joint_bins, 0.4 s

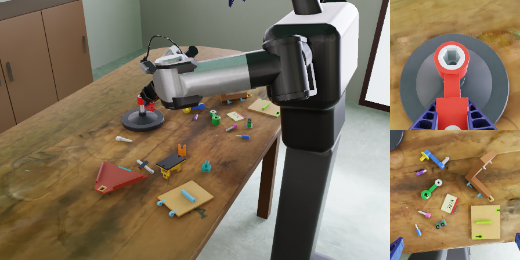R joints -131 -86 69 -101 -119 109 -30, 321 -237 438, 30 -1 -95, -8 -100 -2, 103. L joints -77 44 -74 -95 37 56 24, 544 28 101, 67 -24 -70, -34 -94 0, 26. Camera -241 1130 788, 40 -76 -51, -88 -47 0

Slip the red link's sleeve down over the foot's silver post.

128 128 128 128 128 128 128 255 131 126 127 131 124 125 127 0
